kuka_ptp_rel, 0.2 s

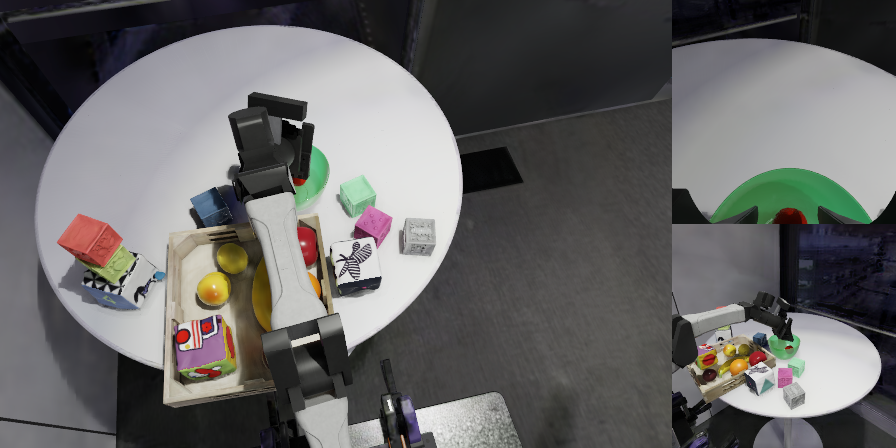R joints 2 154 152 -31 26 16, 677 -43 94, 76 -42 -49, -48 -88 0, 52. Camera 150 1 766, 47 -12 -88, -25 -97 0

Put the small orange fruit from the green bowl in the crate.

PTP_REL {A1 -0.28, A2 1.22, A3 0.52, A4 -0.81, A5 -0.96, A6 0.42}
GRIP(52.6)
